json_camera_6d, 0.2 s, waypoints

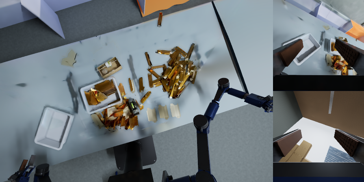R 821 112 655, 53 39 -75, -85 25 -47, 75. L -612 382 696, -16 -72 68, 82 -48 -31, 74. Camera 1133, 0 -7 -100
{"right": {"position": [0.821, 0.112, 0.655], "rotation": [-0.004, -0.886, -0.463, -0.849, 0.248, -0.466], "gripper": 0.075}, "left": {"position": [-0.612, 0.382, 0.696], "rotation": [-0.549, -0.503, -0.668, 0.820, -0.481, -0.312], "gripper": 0.074}}

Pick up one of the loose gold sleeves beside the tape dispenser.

{"right": {"position": [0.810, 0.038, 0.750], "rotation": [-0.067, -0.817, -0.573, -0.604, 0.490, -0.628], "gripper": 0.075}, "left": {"position": [-0.612, 0.382, 0.695], "rotation": [-0.551, -0.501, -0.668, 0.818, -0.481, -0.315], "gripper": 0.074}}
